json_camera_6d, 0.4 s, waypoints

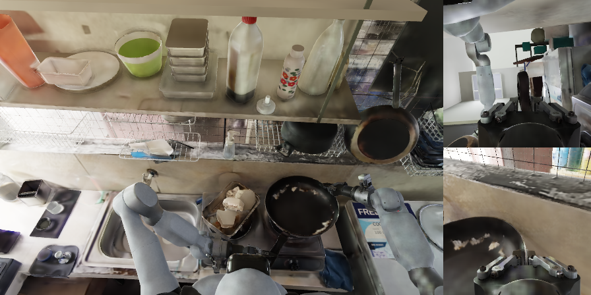R 489 183 1135, -46 -7 88, 85 -32 42, 8. L 208 432 920, 99 9 -10, 3 61 79, 22. Camera 1257, 1 -67 -74
{"right": {"position": [0.489, 0.183, 1.135], "rotation": [-0.252, -0.946, -0.206, 0.850, -0.318, 0.421], "gripper": 0.008}, "left": {"position": [0.208, 0.432, 0.920], "rotation": [-0.129, 0.789, -0.601, 0.028, 0.608, 0.793], "gripper": 0.022}}

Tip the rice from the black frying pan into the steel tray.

{"right": {"position": [0.490, 0.186, 1.142], "rotation": [-0.279, -0.939, -0.200, 0.838, -0.340, 0.426], "gripper": 0.000}, "left": {"position": [0.218, 0.440, 0.929], "rotation": [-0.106, 0.789, -0.606, 0.053, 0.613, 0.789], "gripper": 0.000}}
